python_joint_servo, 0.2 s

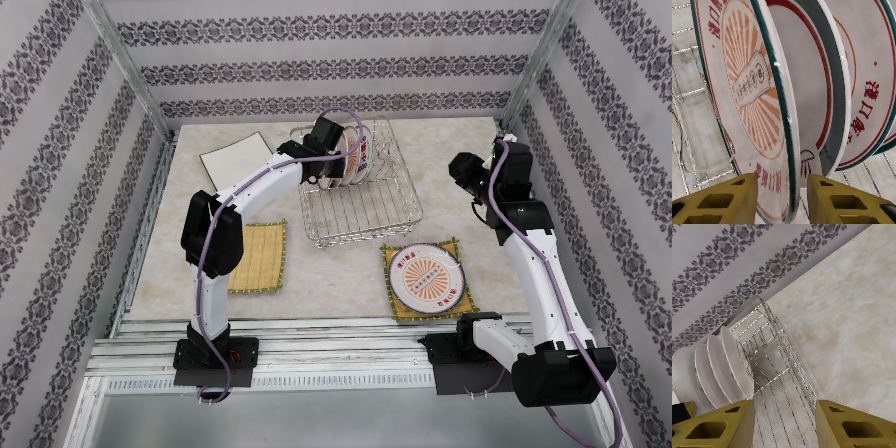R joints 0 57 59 -31 -5 37, 329 -280 293, 87 11 -49, -21 -80 -56, 28. L joints -33 116 100 -36 -10 -22, 450 15 166, 61 -21 -77, -22 -97 10, 23. Camera -196 -2 939, 51 1 -86, -2 -100 -2
right.servo_j([0.008, 0.992, 1.031, -0.537, -0.086, 0.638])
right.gripper.move(0.028)
left.servo_j([-0.579, 2.017, 1.750, -0.622, -0.170, -0.378])
left.gripper.move(0.023)

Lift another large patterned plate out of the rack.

right.gripper.move(0.027)
left.servo_j([-0.574, 2.038, 1.777, -0.569, -0.171, -0.382])
left.gripper.move(0.022)
